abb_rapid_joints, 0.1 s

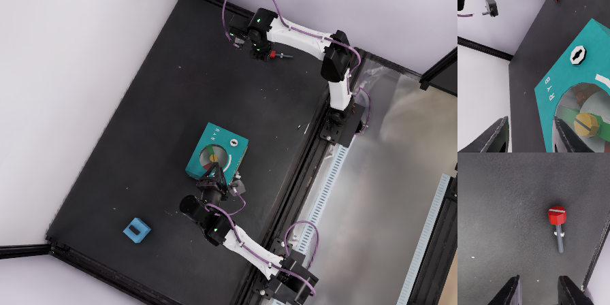R joints -2 111 102 -85 17 -9, 350 -365 155, -7 -29 -95, 14 -95 28, 22. L joints -10 80 49 -6 59 98, 309 100 209, 24 -92 -30, -49 15 -86, 27. Camera 192 275 1369, 9 -20 -98, -90 -43 0
T_ROB_R: MoveAbsJ [-1.5,111.0,102.3,-84.7,16.9,-8.7], vmax, fine, tool0;
T_ROB_R: g_MoveTo 21.9;
T_ROB_L: MoveAbsJ [-10.0,79.9,48.5,-5.8,59.4,97.6], vmax, fine, tool0;
T_ROB_L: g_MoveTo 26.7;

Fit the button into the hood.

T_ROB_R: MoveAbsJ [-6.6,117.4,111.8,-93.5,15.1,-20.9], vmax, fine, tool0;
T_ROB_R: g_MoveTo 21.0;
T_ROB_L: g_MoveTo 26.3;
